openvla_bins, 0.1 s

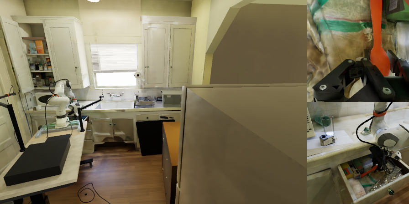R -1344 332 2459, -33 85 41, -5 -45 89, 30. Camera 1070, 0 -95 -30

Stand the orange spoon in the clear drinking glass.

127 121 123 128 128 128 1
